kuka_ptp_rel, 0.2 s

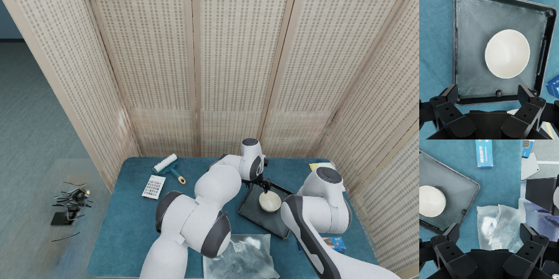R joints 0 -40 -1 -153 1 113 45, 334 -245 314, 1 2 -100, -100 1 -1, 85. L joints -30 31 -1 -94 -18 125 -40, 563 -147 169, -11 -24 -96, -42 -87 26, 85. Camera -50 78 1161, 69 3 -72, 5 -100 1

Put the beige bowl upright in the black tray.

L: GRIP(84.8)
